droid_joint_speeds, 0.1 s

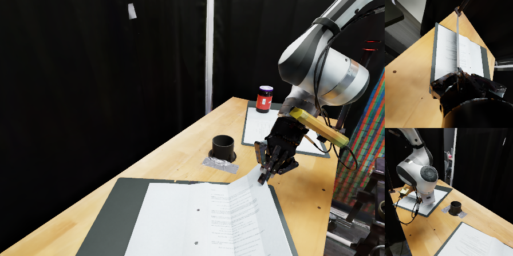R joints -6 18 23 -137 78 147 -8, 466 246 98, 8 67 -74, 72 48 50, 2. Camera 358 661 474, 55 -67 -50, -77 -63 -1

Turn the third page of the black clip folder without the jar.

[0.18, 0.00, -0.10, 0.30, -0.88, -0.14, 1.12, 1.00]
